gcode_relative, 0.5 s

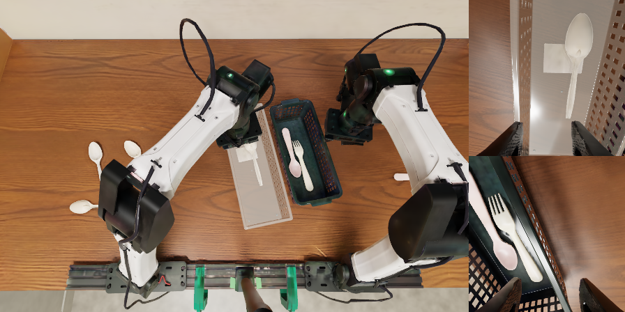R 334 -230 132, -2 4 -100, -17 -98 -4, 41. L 323 19 140, 2 -5 -100, 27 -96 6, 35. Camera 64 32 786, 33 0 -95, 0 -100 0

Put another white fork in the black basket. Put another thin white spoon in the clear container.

T1 G91 G1 X-16.2 Y-71.1 Z-9.5 A-0.6 B0.4 C-19.0 S41.6
T2 G91 G1 X-2.2 Y70.2 Z-5.2 A0.7 B0.6 C6.5 S42.5
